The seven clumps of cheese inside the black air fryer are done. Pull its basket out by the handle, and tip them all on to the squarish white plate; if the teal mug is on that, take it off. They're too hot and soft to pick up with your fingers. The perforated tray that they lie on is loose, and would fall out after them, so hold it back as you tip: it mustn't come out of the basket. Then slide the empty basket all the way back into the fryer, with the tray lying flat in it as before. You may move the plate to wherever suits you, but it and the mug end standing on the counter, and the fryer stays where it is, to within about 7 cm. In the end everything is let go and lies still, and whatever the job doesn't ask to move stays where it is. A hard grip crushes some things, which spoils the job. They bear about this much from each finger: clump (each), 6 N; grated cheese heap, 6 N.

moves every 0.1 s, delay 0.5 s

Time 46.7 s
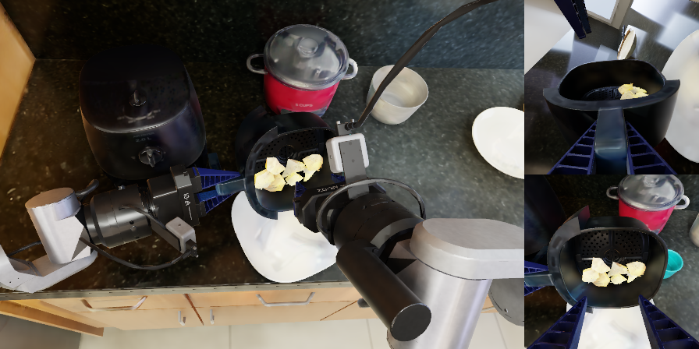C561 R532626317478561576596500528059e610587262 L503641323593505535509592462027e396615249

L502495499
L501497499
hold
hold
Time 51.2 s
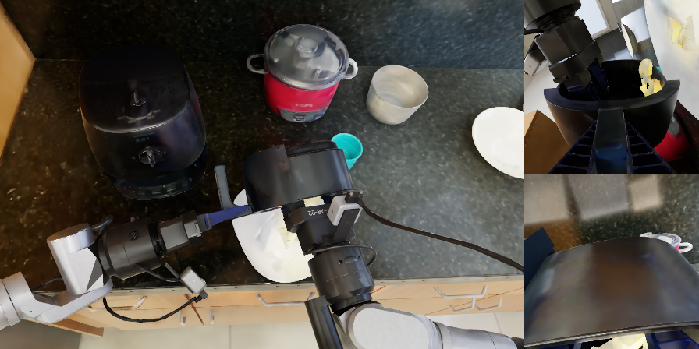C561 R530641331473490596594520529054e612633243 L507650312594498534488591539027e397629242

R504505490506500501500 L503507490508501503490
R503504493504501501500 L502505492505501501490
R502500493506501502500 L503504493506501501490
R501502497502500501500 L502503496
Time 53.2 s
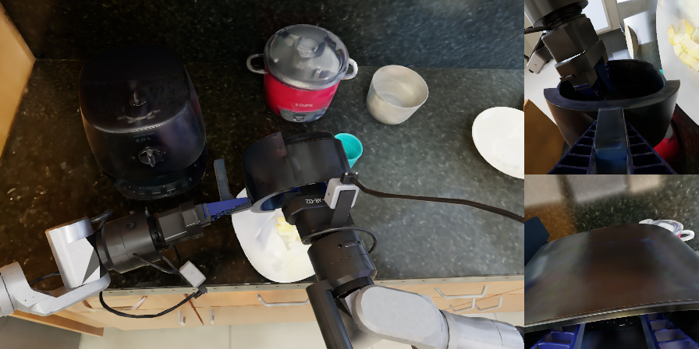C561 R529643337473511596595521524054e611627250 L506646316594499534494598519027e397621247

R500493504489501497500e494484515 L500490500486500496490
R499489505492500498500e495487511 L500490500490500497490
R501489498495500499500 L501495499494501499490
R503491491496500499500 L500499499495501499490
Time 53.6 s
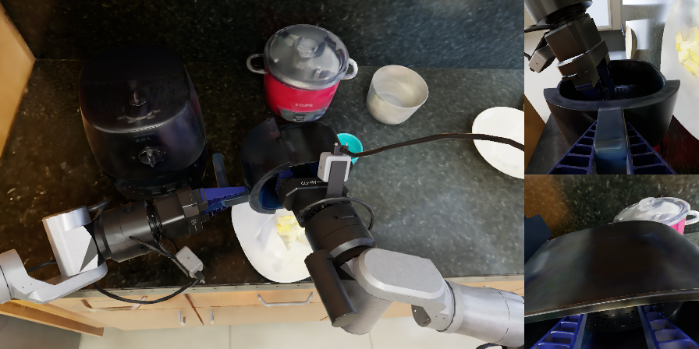C561 R527644341473527593596520522054e609620258 L505645320594501534499600501027e397617250

R503488490497500499500 L500498500496500499490
R502489489496500498500 L499497500495500499490
R502489489496500498500 L500497500495500499490
R502489490497499499500 L500498500495500499490
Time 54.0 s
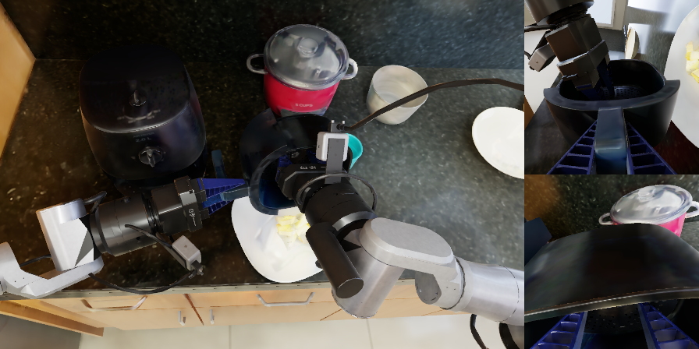C561 R528642340475541588597519518054e608614262 L505642320594502534504599485027e397612251

R502491493498499499500 L500500499496500500490
R502491493498500499500 L499499500497500500490
R502490491497500499500 L499499500496501499490
R502488490496500499500 L499499500496501499490
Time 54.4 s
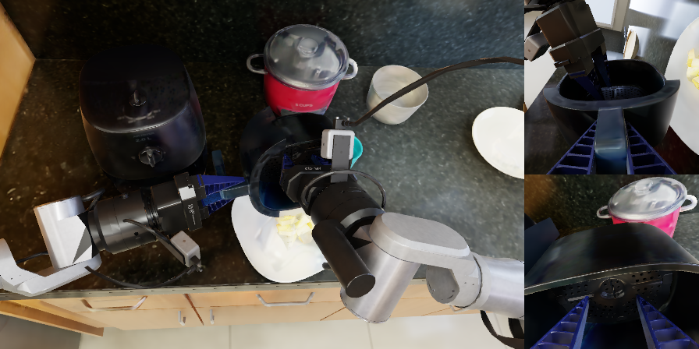C561 R529638335477548585597518517054e609609263 L505640321594502534506597478027e396610251

R502487491496500499500 L499499501497500499490
R502487491497500499500 L499499501496500499490
R503488491497500499500 L499499500496500499490
R502488491497500499500 L499499500497500499490
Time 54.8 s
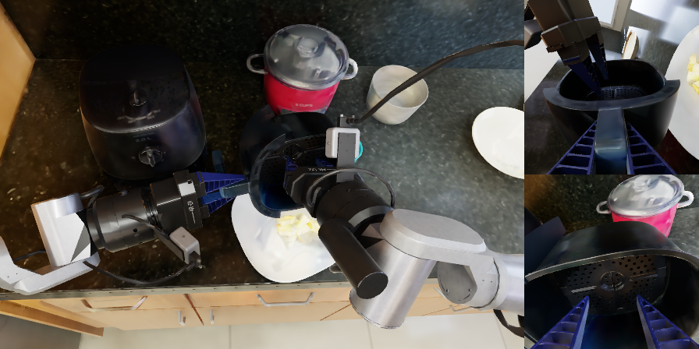C561 R530635332477553582597518516054e609605263 L505639321594503533507596472027e396608252

R502489494498500499500 L500500500497500500490
R501491495498499499500 L500500501497500500490
R502492495498500499500 L499500501497500499490
R502491496498500499500 L499500500
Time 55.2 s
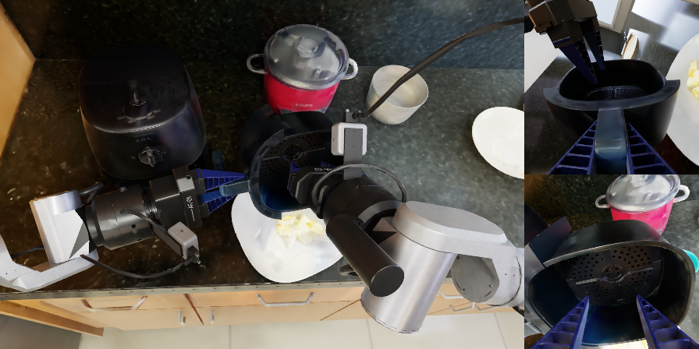C561 R531632328478558579597517515054e609601264 L505638321594503534509594467027e396607252

R502491496 L498500501498500500490
R502492497499500500500
R501494496498500499500 L499501500499500500490
R501494497 L499501500498500500490
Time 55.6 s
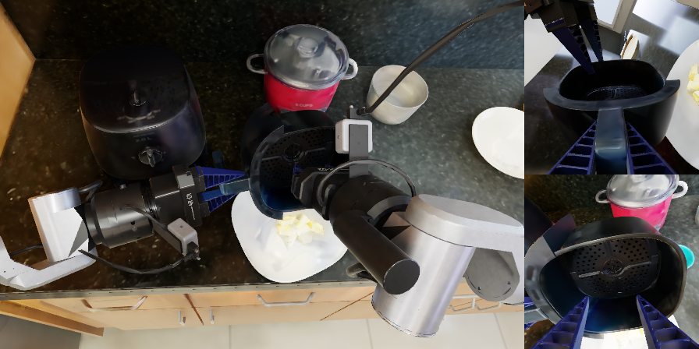C561 R532629325479561576598516514054e609597264 L505637321594503533510592463027e396606253

R500494498
R500495497499500500500 L500500500499500500490
R501495497 L500500500498500499490
R501495499499500500500e501490498
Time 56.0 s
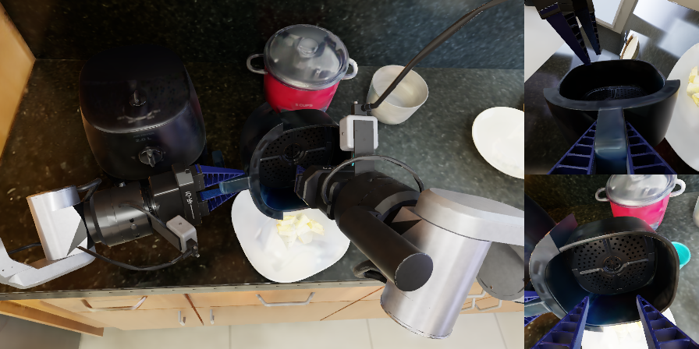C561 R533626323479564574598516514054e609595265 L505637321594504533510591461027e396605253

R501497499e501489498
R501497499 L500499501498500500490
R500498498499500499500
R500497498
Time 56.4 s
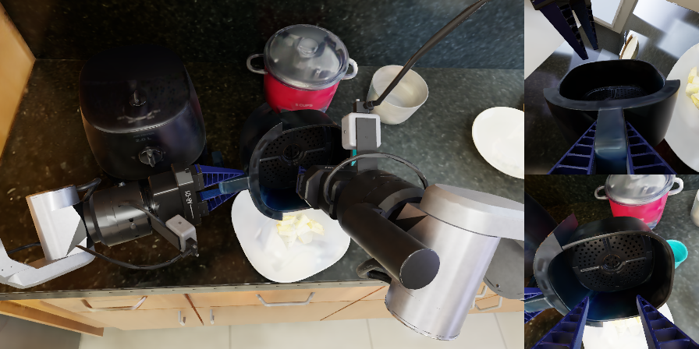C561 R533624322479565573598516514054e609593265 L504637321594504533511591459027e396605253

R500497498 L499500501498500499490
R500497497499500500500
R501496498e501491498
R501496499499500500500e501490497
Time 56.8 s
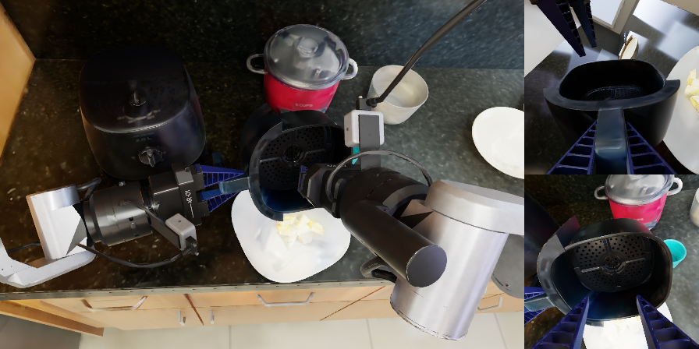C561 R534623321480566572598515513054e609590264 L505637321594504533511590458027e396604253

R501497498 L501499500498500500490
R500497499
hold
hold
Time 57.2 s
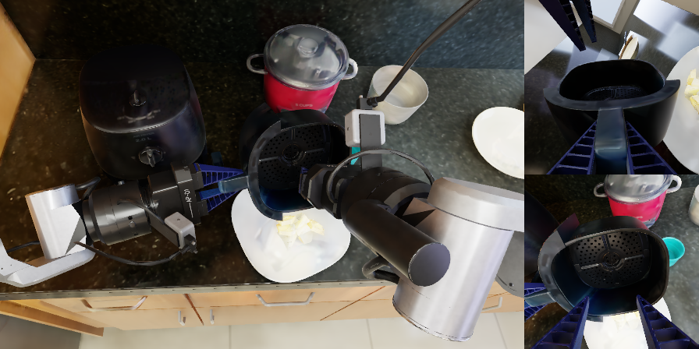C561 R533622320480567572598516513054e608589264 L504637322594504533511589457027e397604253

hold
hold
hold
hold
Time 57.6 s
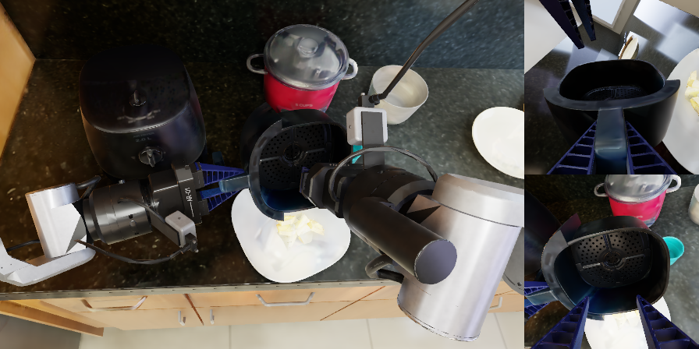C561 R534621320480568571598516513054e609587264 L505636322594504533512589456027e396603253

hold
L496499496497499499490
L493498493493498498490
L491498491491498497490
L491497490491498497490
L491498490491498497490
L494499492493498498490
L494499492493498498490
L492499490492498497490
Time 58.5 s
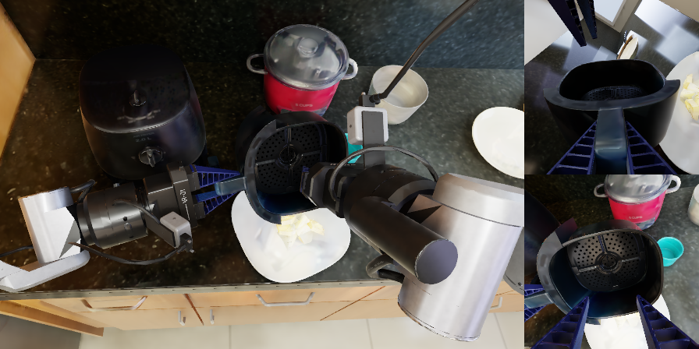C561 R534621320480567571598515513054e609587264 L501636319593505535516583447027e394602250

L490499490492497497490
L493499492494498498490
L493499491494498497490
L492500490492497497490
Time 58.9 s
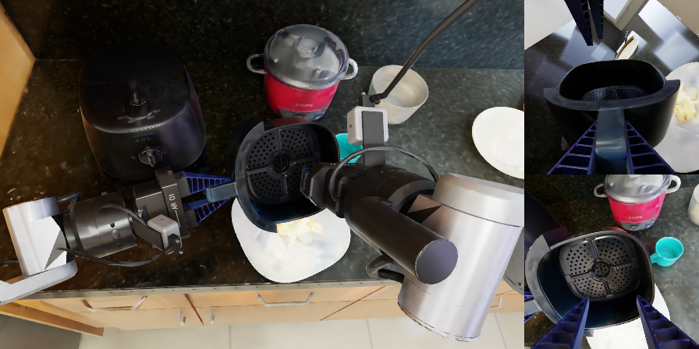C561 R534621320480567571598515513054e609587264 L499635316593506537520577439027e391600246

L491501489492496497490
L493500490494497497490
L493501490494498497490
L491501490493497497490
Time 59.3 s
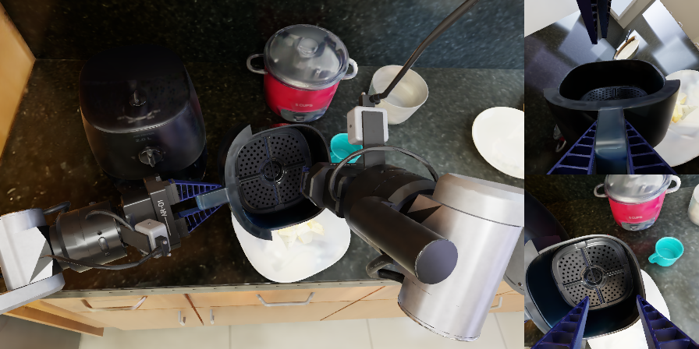C561 R534621320480567571598515513054e609587264 L495635312591506540525569432027e389598242

L491501489493497496490
L492501489493497497490
L492501489493496497490
L492502488494496497490
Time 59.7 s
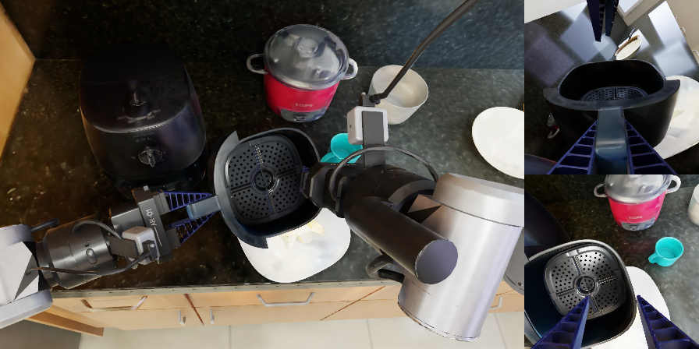C561 R534621320480567571598515513054e609587264 L491636308589507545532559426027e386595236

L492503488494497496490
L491502489494497496490
L494502492496498497490
L494503492496497498490
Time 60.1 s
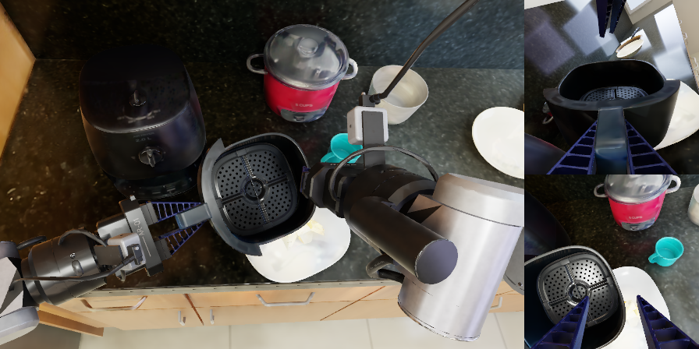C561 R534621320480567571598515513054e609587264 L487636305587508549538550423027e384593232

L492503490495496497490
L491504488495496496490
L491504488495496496490
L493503490495497497490
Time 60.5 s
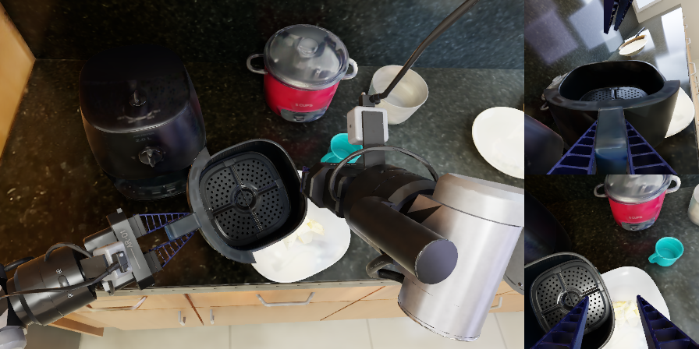C561 R534621320480567571598515513054e609587264 L484637301585508552544543421027e383591227

L493503490495497498490
L492504489496496497490
L491505489496496497490
L491505489495496496490
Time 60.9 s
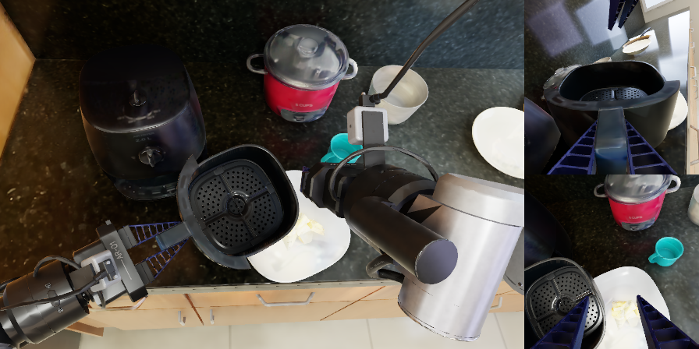C561 R534621320480567571598515513054e609587264 L480639296582508557551534421027e382589223

L491505489495496496490
L492506489496496497490
L492506489496496497490
L492506489496495497490
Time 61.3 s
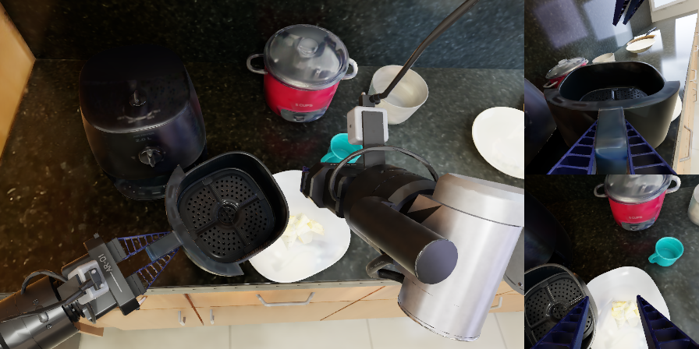C561 R534621320480567571598515513054e609587264 L477640293579509560556528422027e382587220

L491507489496495497490
L491507489496496497490
L494505491497497498490
L494505491498497498490
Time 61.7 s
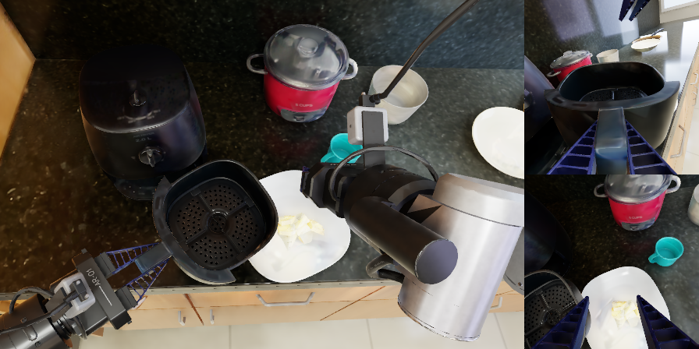C561 R534621320480567571598515513054e609587264 L473642289576509565562521424027e382585218

L493507491498496497490
L492509490498495498490
L492508490498495498490
L492507490497495497490
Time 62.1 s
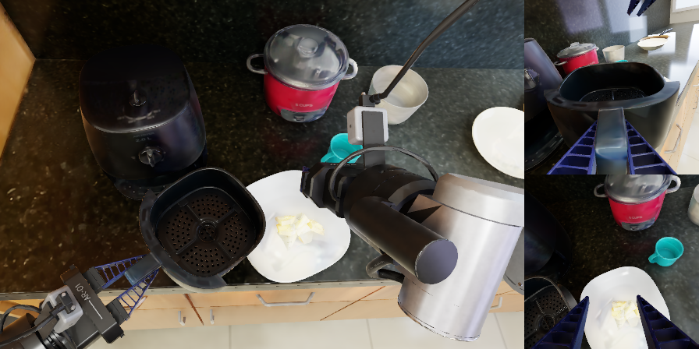C561 R534621320480567571598515513054e609587264 L469645285571509570568514428027e382585215

L494507491498496497490
L497504493
L496504494499498499490
L494504495499496499490
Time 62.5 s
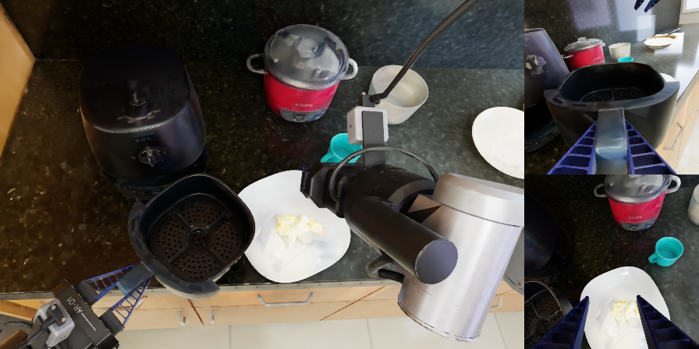C561 R534621320480567571598515513054e609587264 L465647283567509574573511433027e382586215

L494505494499496499490
L496504494499497498490
L497503495499497499490
L497503495
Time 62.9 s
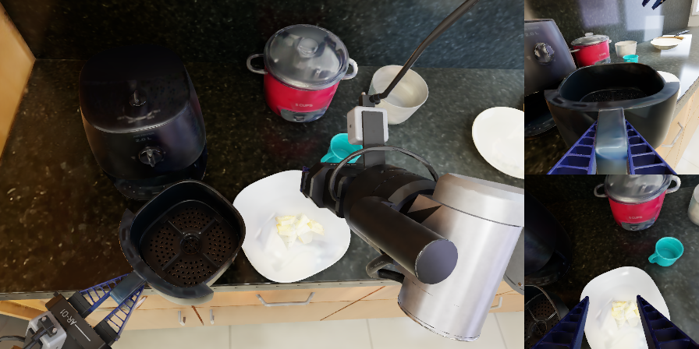C561 R534621320480567571598515513054e609587264 L463649280563509577577508436027e381588214

L497502495499498498490
L498502496
L498503496500498499490
L498502496
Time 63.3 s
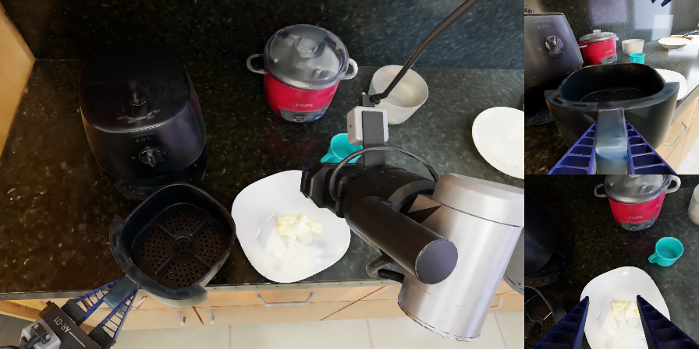C561 R534621320480567571598515513054e609587264 L460651279559510580580507441027e381589214

L498502496499498499490
L499501497
L499501497
L499500497500499499490
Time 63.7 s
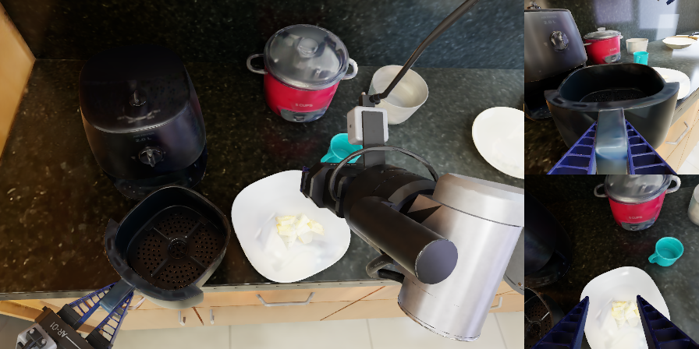C561 R534621320480567571598515513054e609587264 L459652278556509582582505443027e381590213

L498501497500498500490
L498501497
L499500497500498499490
L499500498
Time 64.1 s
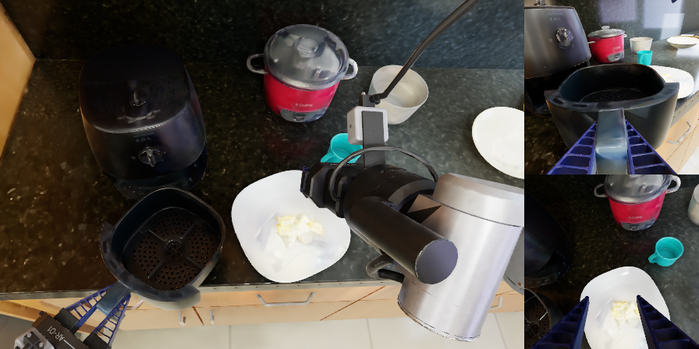C561 R534621320480567571598515513054e609587264 L457653277555510583583504445027e381591213

L499501497499498499490
L498501497
L499501497500499499490
hold
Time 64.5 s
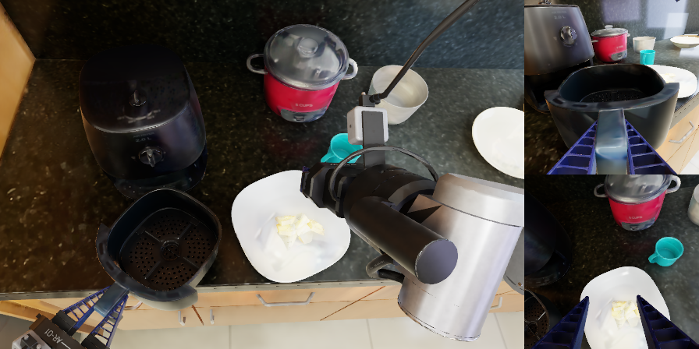C561 R534621320480567571598515513054e609587264 L456653277552509585585504448027e381591213

L502500498
L502499498
L502499498
hold
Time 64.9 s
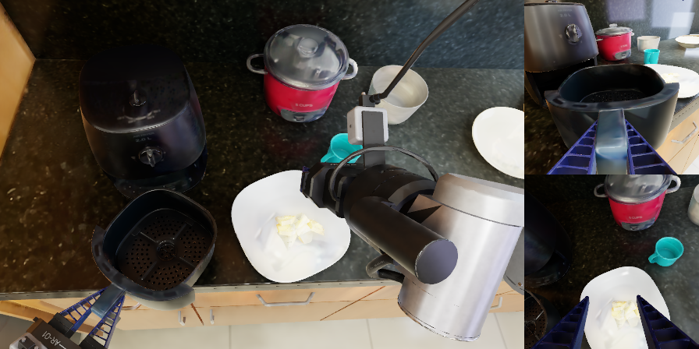C561 R534621320480567571598515513054e609587264 L455654277550510586587503450027e381592213

hold
hold
hold
hold
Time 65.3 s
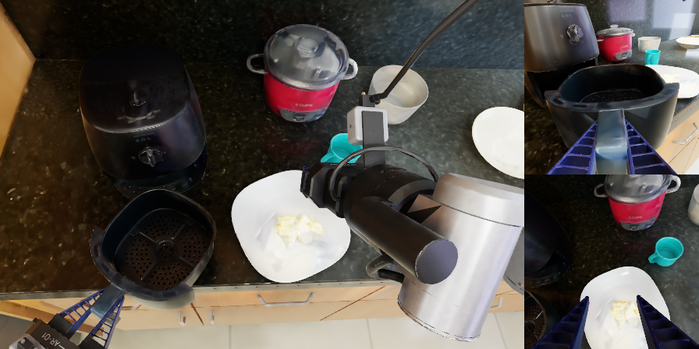C561 R534621320480567571598515513054e609587264 L455654276550510586586503450027e381592213

L499500504501499499490
L499501509501498497490
L498500513501497498490
L498497514500497499490
L498496513
L500496509500499500490
L500497508501498500490
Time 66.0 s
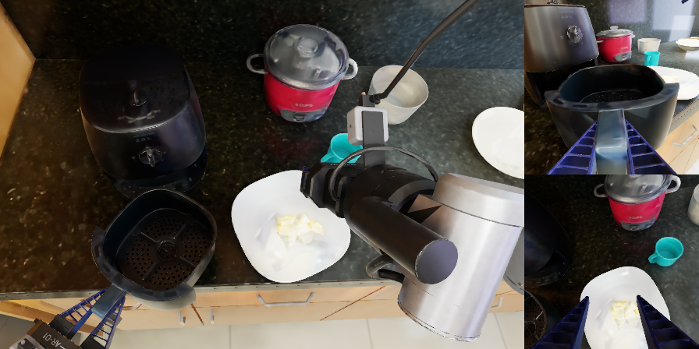C561 R534621320480567571598515513054e609587264 L455654277549508587587501451027e381593213

L500496509501498500490
L500496510501497500490
L500496509
L500497507501499500490
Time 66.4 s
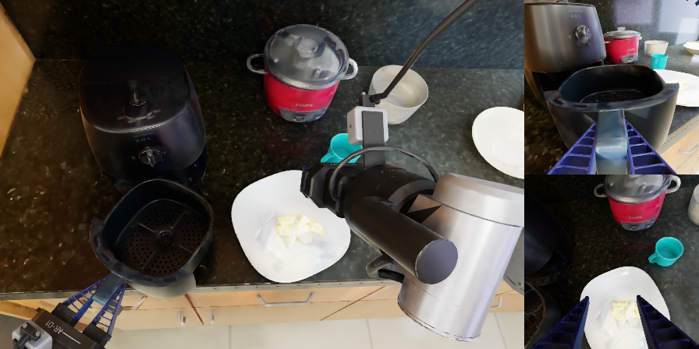C561 R534621320480567571598515513054e609587264 L454654282546508589589500454027e381595214

L500499507501498500490
L500500507
L500499507
L500499506501499501490
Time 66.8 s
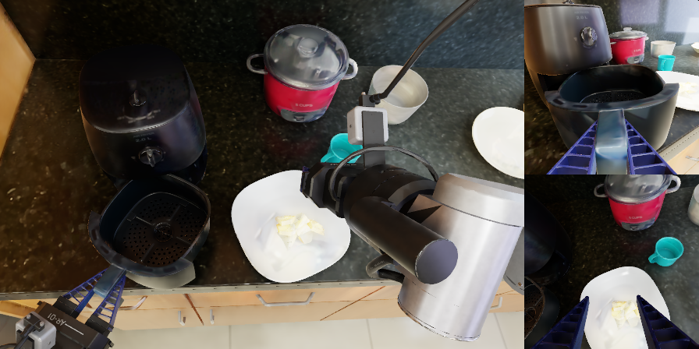C561 R534621320480567571598515513054e609587264 L454653285542508590590501457027e381596215

L500501505
L500499505501499500490
L500499506
L500500505501499500490
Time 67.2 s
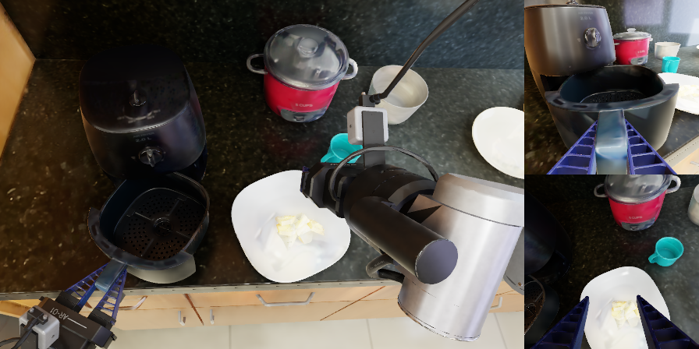C561 R534621320480567571598515513054e609587264 L454653288540507591591501459027e381598216

L500500505
L499500505501499500490
L499499506501498501490
L499499505
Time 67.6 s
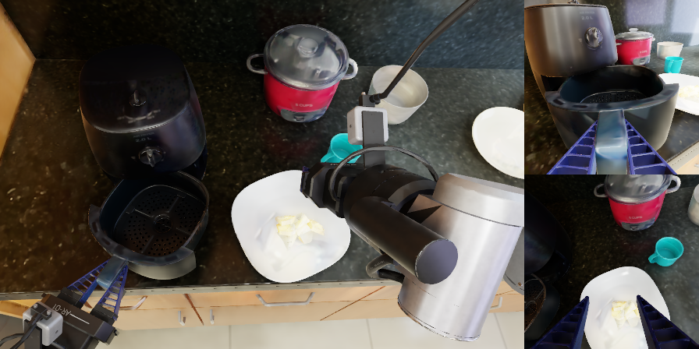C561 R534621320480567571598515513054e609587264 L454653289539507592592502461027e381599217

L500498505
L500499505
L500500505501499500490
L500500503
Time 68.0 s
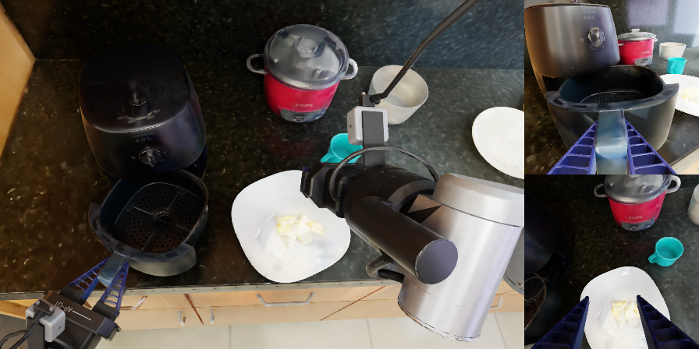C561 R534621320480567571598515513054e609587264 L453654290537507593593502463027e381600217

L500499502
L500499502
L500499502
hold
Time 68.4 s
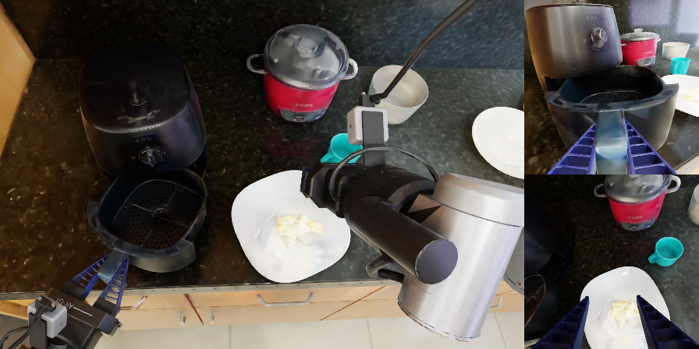C561 R534621320480567571598515513054e609587264 L453654291536506593593502464027e381601218

hold
hold
hold
hold
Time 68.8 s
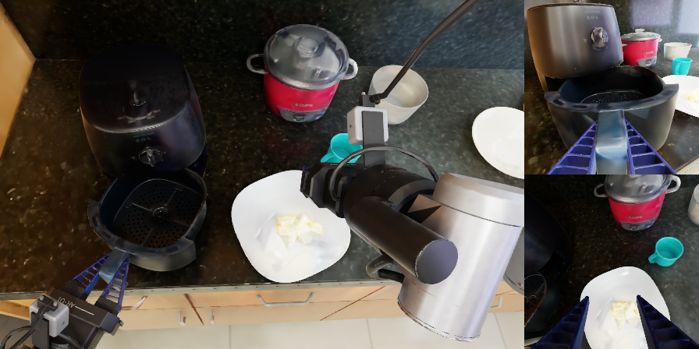C561 R534621320480567571598515513054e609587264 L453654292536506593593502464027e381602218

hold
L500501506500498500490
L500502512501496501490
L500502514502495500490
L500502514501495500490
L500502513501495500490
L502502513501494500490
L503502513501493500490
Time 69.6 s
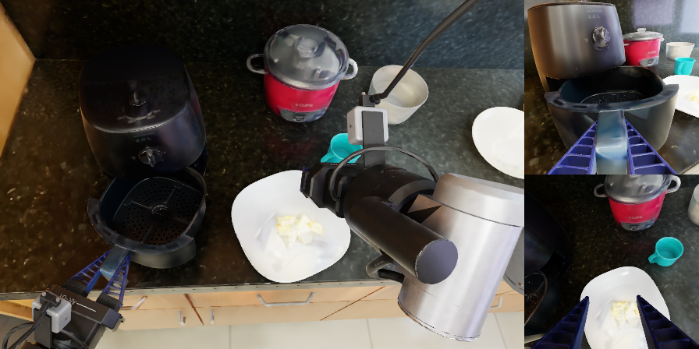C561 R534621320480567571598515513054e609587264 L454654294533506594594504467027e382605219

L504501513501492500490
L504501514501492500490
L503501508500496500490
L504501507500495500490
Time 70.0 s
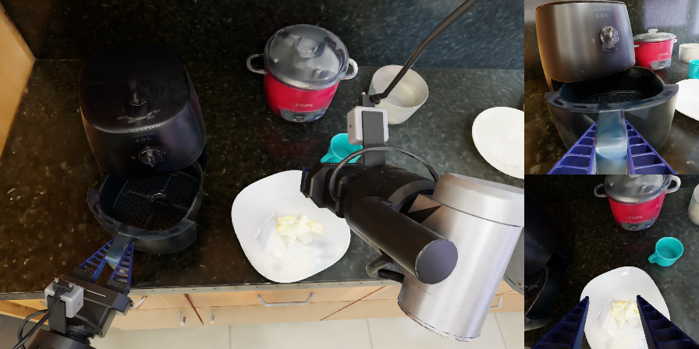C561 R534621320480567571598515513054e609587264 L454655301524504597597505476027e384613224

L506501509500492500490
L508501511500490500490
L505501507500494500490
L506502507500494500490
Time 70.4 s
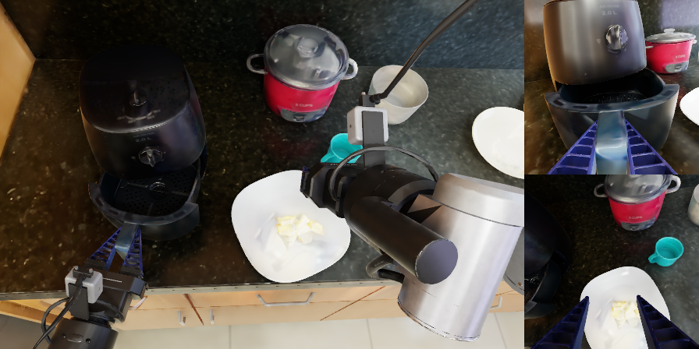C561 R534621320480567571598515513054e609587264 L455655305516503599599505484027e388622227

L508502509500491500490
L510502510500490500490
L508502510500490500490
L508502511500490500490e531531497
